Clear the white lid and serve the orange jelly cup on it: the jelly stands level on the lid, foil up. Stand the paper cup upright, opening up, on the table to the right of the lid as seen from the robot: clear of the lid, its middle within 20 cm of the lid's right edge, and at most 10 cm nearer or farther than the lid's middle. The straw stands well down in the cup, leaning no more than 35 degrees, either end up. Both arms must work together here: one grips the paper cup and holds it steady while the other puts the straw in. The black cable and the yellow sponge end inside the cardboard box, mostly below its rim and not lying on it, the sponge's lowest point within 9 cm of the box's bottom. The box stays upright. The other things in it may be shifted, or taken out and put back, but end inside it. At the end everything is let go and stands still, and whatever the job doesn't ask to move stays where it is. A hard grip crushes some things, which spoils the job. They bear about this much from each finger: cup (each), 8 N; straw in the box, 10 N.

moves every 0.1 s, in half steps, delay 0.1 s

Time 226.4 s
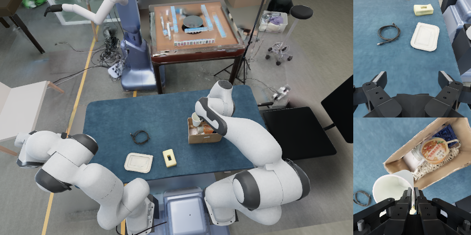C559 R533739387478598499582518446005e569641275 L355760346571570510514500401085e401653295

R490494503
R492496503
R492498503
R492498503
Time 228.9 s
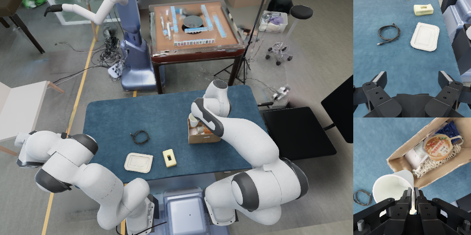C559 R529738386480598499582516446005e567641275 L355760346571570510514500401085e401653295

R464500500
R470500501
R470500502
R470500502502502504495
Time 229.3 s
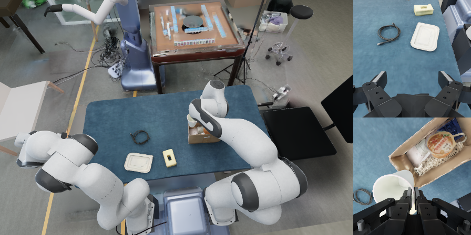C559 R526738385481598498583515446005e567641275 L355760346571570510514500401085e401653295

R471500505501504506514
R471500505501502506500
R469500504501502506500
R473500505503502506491
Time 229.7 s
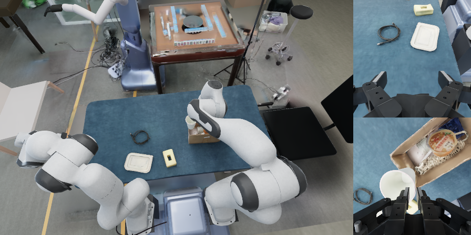C559 R524738385481598498583515446019e567641275 L355760346571570510514500401085e401653295

R475500505503504506486
R479498506503504506487
R481500506503504506500
R483500506503502506500
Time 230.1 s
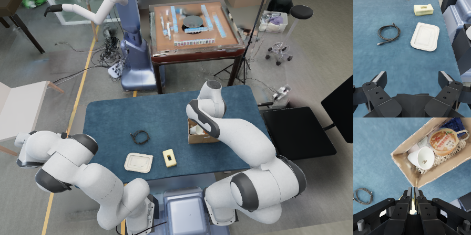C559 R523738385482598498583515445005e567641275 L355760346571570510514500401085e401653295

R483500506503502506500
R483500504501502506495
R488502501499502506514
R494502499
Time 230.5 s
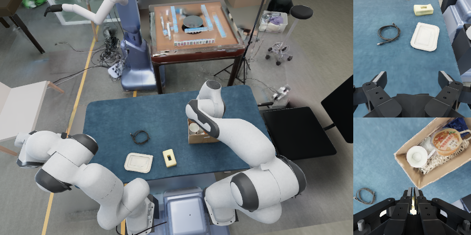C559 R521738385480598500582517445002e567641276 L355760346571570510514500401085e401653295

hold
R502500500500500502491
R502500498500500500486
R502500498500500500487
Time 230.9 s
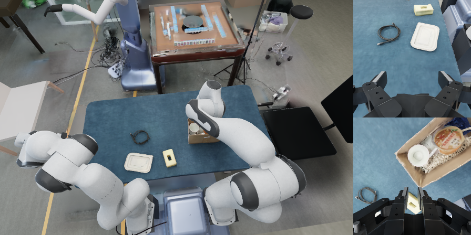C559 R521738386479598499581517444005e567641276 L355760346571570510514500401085e401653295

hold
hold
R506514501502500502512
R513528506502502502512
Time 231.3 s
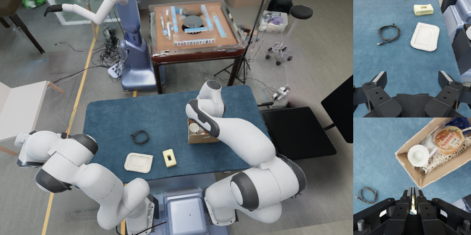C559 R521738386479598500581518444006e567641276 L355760346571570510514500401085e401653295

R525554511502506504511
R533574514499506506500
R531570514499504506500
R532576516499504506500
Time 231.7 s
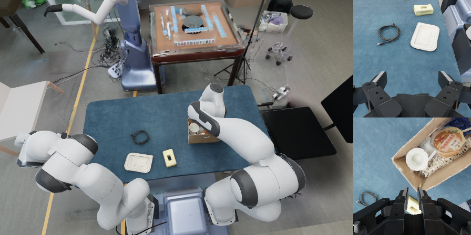C559 R525746387476597501578520441017e566640279 L355760346571570510514500401085e401653295

R532578518499506506500
R528566517500504504500
R526572515500504504500
R522578515
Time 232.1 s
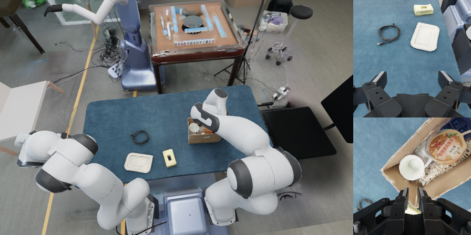C559 R529757390473596502575522437017e564640286 L355760346571570510514500401085e401653295

R517580512502500504500
R511582507
R505558505
R502550504
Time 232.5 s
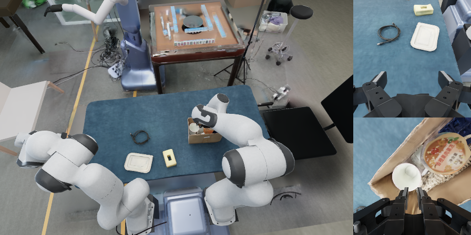C559 R532768391471596502573523436017e562641293 L355760346571570510514500401085e401653295

R498542504
R498536504
R500536502
R502532500
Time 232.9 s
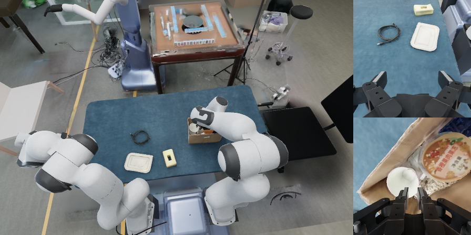C559 R531774391471596502573523436017e559641298 L355760346571570510514500401085e401653295

R502528500
R502524500
R500518500
R500516500
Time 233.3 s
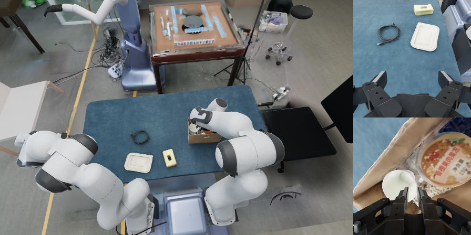C559 R532777391471596502573523436017e558642301 L355760346571570510514500401085e401653295

R500518500
R500518500
R500514500
R500510500
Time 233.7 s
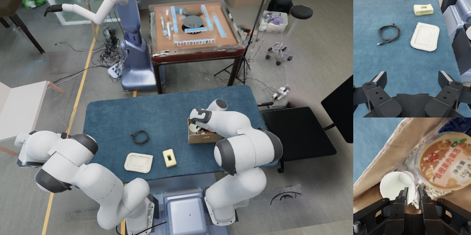C559 R532779391471596502573523436017e557642303 L355760346571570510514500401085e401653295

R500506500
hold
hold
hold
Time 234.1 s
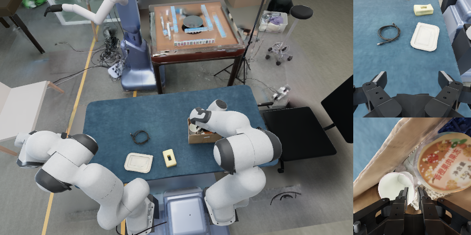C559 R532780391471596502574523436017e557643303 L355760346571570510514500401085e401653295

hold
hold
hold
hold
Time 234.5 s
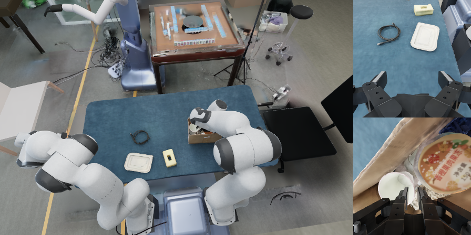C559 R532780391471596502574524437017e557643303 L355760346571570510514500401085e401653295

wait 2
R496504500
R494508499
R492516499
R492520499
R492522499
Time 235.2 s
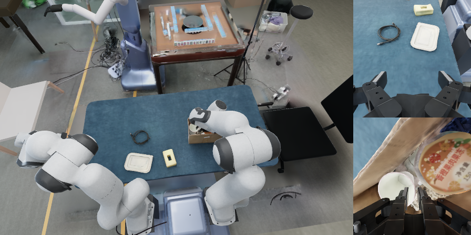C559 R531782391471596502574524437017e556643305 L355760346571570510514500401085e401653295

R492522499
R492516499
R492514501
R492512503
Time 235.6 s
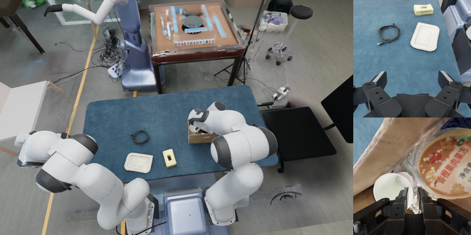C559 R531785390471596502574524437017e555644307 L355760346571570510514500401085e401653295

R492510503500500500494
R491510505500500500494
R493508505500500500495
R493504505
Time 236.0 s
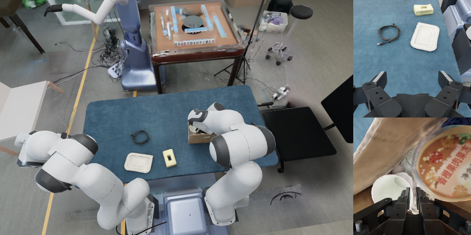C559 R530786390471596502574523437011e554644308 L355760346571570510514500401085e401653295

R493502505
R493500507
R493498507
R493498507
R493500505
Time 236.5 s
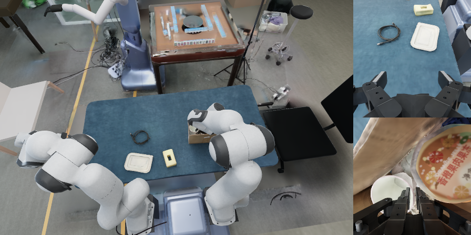C559 R530786390472596502574524437011e553644308 L355760346571570510514500401085e401653295

R497500506
hold
hold
hold
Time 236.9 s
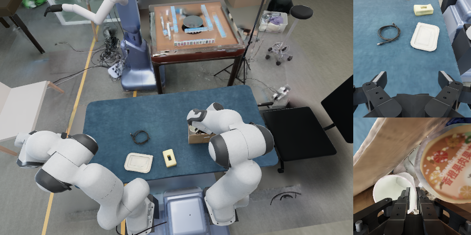C559 R529787391471596502574524437011e553644309 L355760346571570510514500401085e401653295

hold
hold
hold
hold
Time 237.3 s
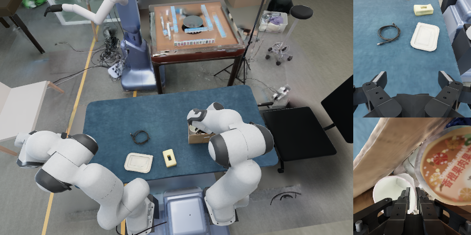C559 R530787391472596502574524437011e553645309 L355760346571570510514500401085e401653295

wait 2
R498500496502496500500
R501500494504492500500
R501500494504492500500
R503500494
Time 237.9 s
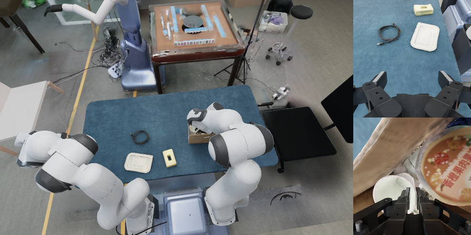C559 R529787391471596502575524439011e553645309 L355760346571570510514500401085e401653295

R503500494
R503500494
R503500494
R503500494
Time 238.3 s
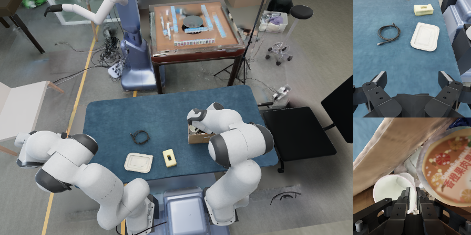C559 R529787391471596503576525440011e553645309 L355760346571570510514500401085e401653295

R502500496500500500495
R502498496500500500495
R500496498500500500495
R500496500
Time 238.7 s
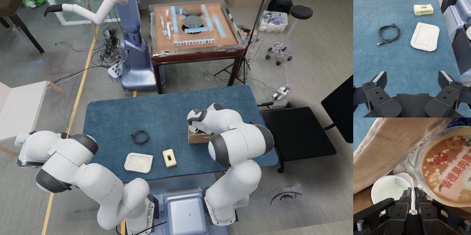C559 R530787391471596503576524440006e553644309 L355760346571570510514500401085e401653295

hold
hold
hold
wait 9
R498500496502498502514
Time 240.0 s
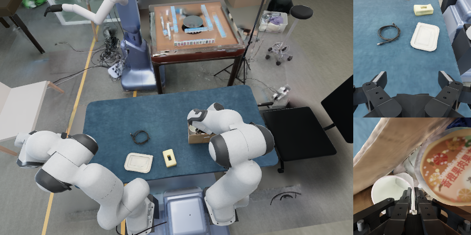C559 R530787391471596503576525440006e553644308 L355760346571570510514500401085e401653295

R498500496504496502505
R498500496504496502500
R498502498502498502493
hold
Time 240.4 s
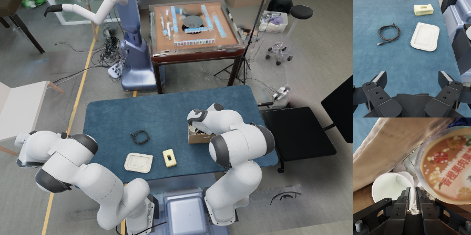C559 R530786390471596503577525442010e554644308 L355760346571570510514500401085e401653295

hold
hold
hold
R502502502500500500495
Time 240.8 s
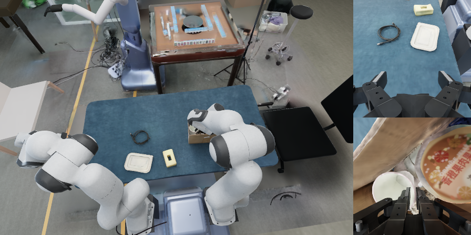C559 R529786390470595503577526442010e554644308 L355760346571570510514500401085e401653295

R502502502500500500495
R502502502500500500495
hold
hold
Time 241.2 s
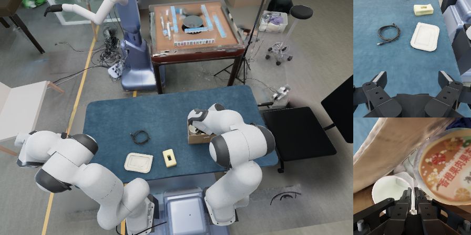C559 R530786390470595504577527442005e554644308 L355760346571570510514500401085e401653295

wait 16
R500498502
R502494504
R502490504
R504486502
R506482503
R506476501
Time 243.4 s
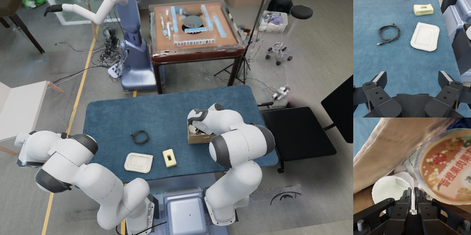C559 R530786391470595504577527442005e554644308 L355760346571570510514500401085e401653295

R506472499
R509468495
R509466493
R509464491
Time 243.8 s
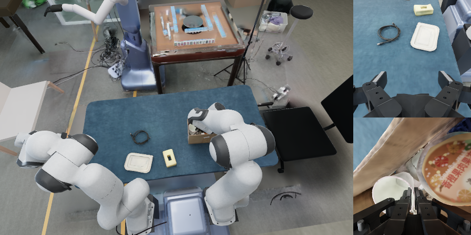C559 R530785392469595504577527442005e554644308 L355760346571570510514500401085e401653295

R509462491
R509468489
R509472489
R509476489
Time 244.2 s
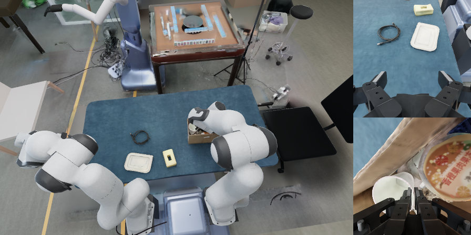C559 R529783392469595504577528442005e555644306 L355760346571570510514500401085e401653295

R510480487
R510480487
R510480487
R510482487
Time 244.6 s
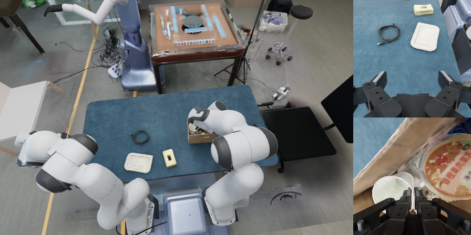C559 R530782392469595504577527442005e555643305 L355760346571570510514500401085e401653295

R507486489
R503494488
R501500492
R500504496
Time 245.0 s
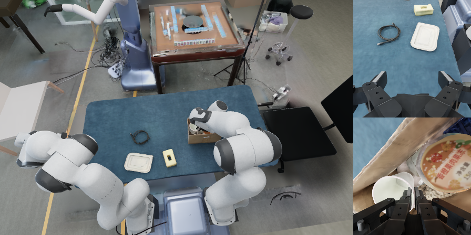C559 R531780390469595504577527442005e557642303 L355760346571570510514500401085e401653295

R500506500
R500504504
R499504506
R499504506
R499504506
R499504506
R499504506
R499504506
R499500506
R502494504
R504486504
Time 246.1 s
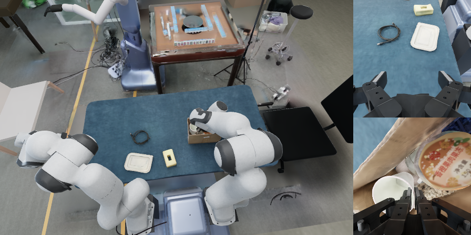C559 R531780390470595503577527442005e557642302 L355760346571570510514500401085e401653295

R506480503
R508470499
R511460495
R513450491
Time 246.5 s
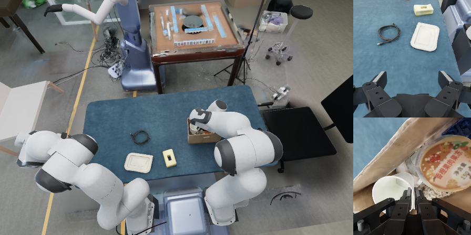C559 R532778391471596503578525442005e558642301 L355760346571570509514500401085e401653295

R514444487
R514440485
R512440483
R508440483
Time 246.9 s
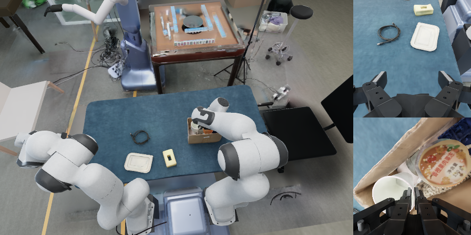C559 R534772391471596503578525442005e560641296 L355760346571570509514500401085e401653295

R506440483
R504442484
R502442484
R502442486
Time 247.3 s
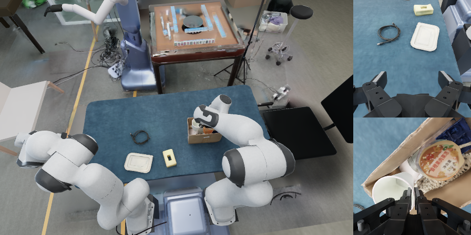C559 R535765390471596503577525442005e563640290 L355760346571570509514500401085e401653295

R499440488
R499440490
R497440492
R497440492
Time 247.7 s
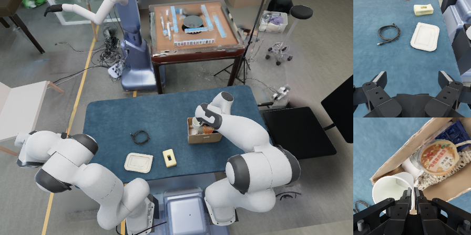C559 R535758390471596503577526442005e565640285 L355760346571570509514500401085e401653295

R497440490
R497440490
R497442490
R497442490
